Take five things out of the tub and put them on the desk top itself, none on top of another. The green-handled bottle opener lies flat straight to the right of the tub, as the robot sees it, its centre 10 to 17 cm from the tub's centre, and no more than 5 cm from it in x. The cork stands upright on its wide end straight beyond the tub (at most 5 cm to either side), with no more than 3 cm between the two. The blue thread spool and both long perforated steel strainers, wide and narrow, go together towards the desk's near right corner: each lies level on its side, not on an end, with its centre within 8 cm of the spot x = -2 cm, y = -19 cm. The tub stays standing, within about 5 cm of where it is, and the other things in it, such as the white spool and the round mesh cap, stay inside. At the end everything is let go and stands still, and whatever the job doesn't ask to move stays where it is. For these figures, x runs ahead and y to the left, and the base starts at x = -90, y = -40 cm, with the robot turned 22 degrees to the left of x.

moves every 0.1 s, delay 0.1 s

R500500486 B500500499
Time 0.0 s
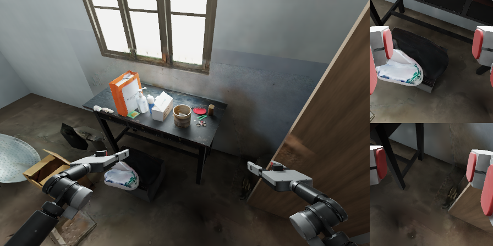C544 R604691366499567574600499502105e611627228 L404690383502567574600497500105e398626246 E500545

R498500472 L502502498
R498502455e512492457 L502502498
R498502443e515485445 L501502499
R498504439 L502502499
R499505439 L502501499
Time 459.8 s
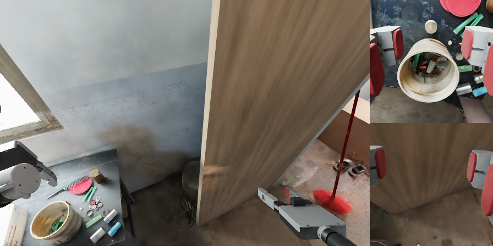C544 R603683327499567574600499503106e616611192 L347669322500600500586500551081e386592283 E500545

done
